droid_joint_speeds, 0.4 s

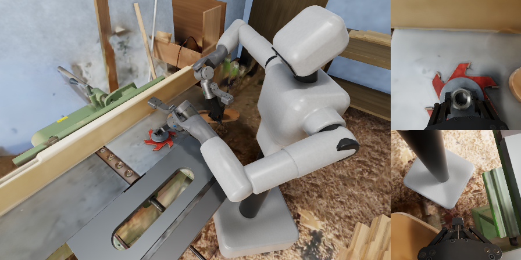R joints 113 77 -129 -124 28 3 67, 219 -178 37, -27 44 -86, 85 53 1, 0. L joints -73 9 78 -81 -104 45 44, 523 -139 62, 51 -43 -74, -64 -77 0, 35. Camera 441 543 758, -9 -69 -72, -99 14 0

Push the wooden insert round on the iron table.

[0.00, 0.00, 0.00, 0.00, 0.00, 0.00, 0.00, 1.00, 0.01, 0.00, 0.00, 0.00, 0.01, -0.01, 0.01, 0.31]
